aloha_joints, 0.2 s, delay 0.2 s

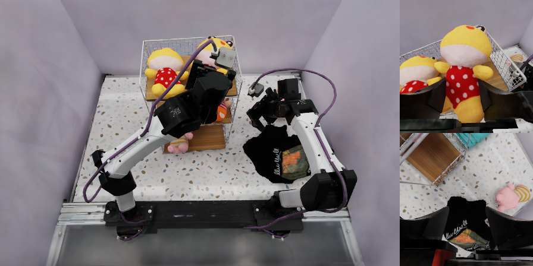R joints 5 79 74 -49 -21 -39, 334 -236 215, 51 40 -76, 73 -66 14, 88. L joints -64 104 130 -42 -56 2, 320 -17 467, 98 -11 -16, -15 -95 -26, 64. Camera -150 6 980, 47 0 -88, -1 -100 -1
[-1.110, 1.814, 2.262, -0.737, -0.977, 0.027, 0.73, 0.079, 1.384, 1.292, -0.859, -0.358, -0.689, 0.99]

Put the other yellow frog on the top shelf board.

[-1.114, 1.805, 2.257, -0.713, -0.987, 0.032, 0.28, 0.079, 1.384, 1.292, -0.859, -0.358, -0.689, 1.00]
